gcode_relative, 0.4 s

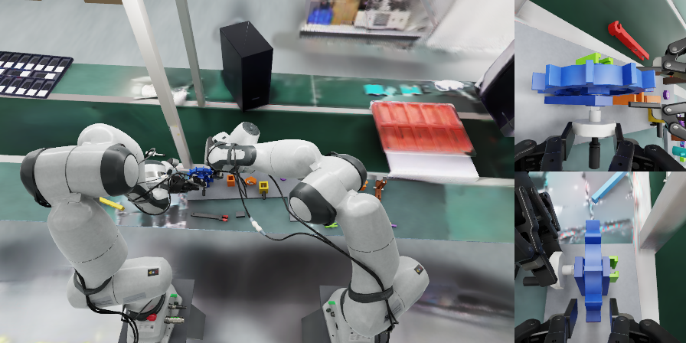R 522 204 108, -1 49 -87, 100 6 2, 39. L 463 254 87, 35 -66 -67, 5 -70 71, 46. Camera -132 6 1185, 53 0 -85, 4 -100 2

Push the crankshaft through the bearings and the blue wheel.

T1 G91 G1 X0.3 Y-9.2 Z15.9
T2 G91 G1 X4.0 Y0.2 Z0.2 A0.0 B0.0 C0.0 S6.6
